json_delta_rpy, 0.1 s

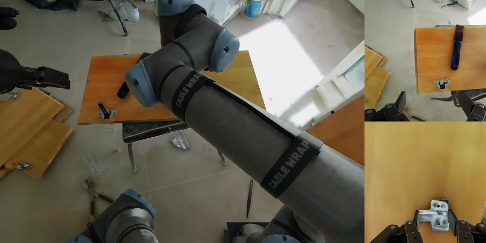R 486 11 498, 0 0 -100, -97 -23 0, 50. L 376 306 675, 46 -3 -89, -1 -100 3, 87. Camera 104 2 1027, 45 -1 -89, 0 -100 1

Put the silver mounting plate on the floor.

{"right": {"position": {"x": 0.1, "y": 0.0, "z": 1.4}, "grip": 0.12}}
